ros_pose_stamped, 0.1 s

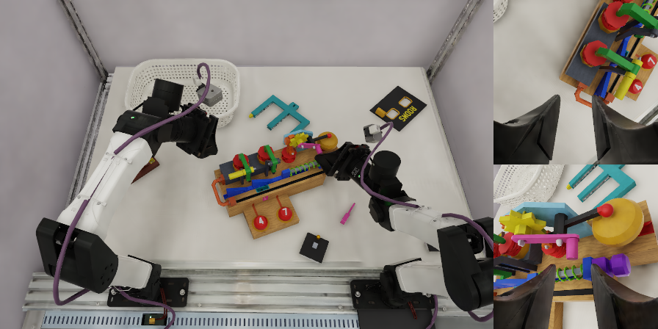R 330 -151 124, 83 51 -24, 30 -76 -57, 41. L 304 150 218, 45 -54 -71, -64 -75 17, 36. Camera -182 46 958, 50 1 -86, 1 -100 -1
right_pose: {position: {x: 0.3300, y: -0.1506, z: 0.1241}, orientation: {x: -0.786, y: 0.032, z: -0.513, w: 0.345}}
right_gripper: {position: 0.0409}
left_pose: {position: {x: 0.3039, y: 0.1501, z: 0.2184}, orientation: {x: 0.879, y: -0.287, z: 0.322, w: 0.204}}
left_gripper: {position: 0.0357}

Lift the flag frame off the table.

right_pose: {position: {x: 0.3102, y: -0.1641, z: 0.1326}, orientation: {x: -0.784, y: 0.032, z: -0.517, w: 0.342}}
right_gripper: {position: 0.0416}
left_pose: {position: {x: 0.3908, y: 0.1328, z: 0.2126}, orientation: {x: 0.891, y: -0.236, z: 0.354, w: 0.158}}
left_gripper: {position: 0.0433}
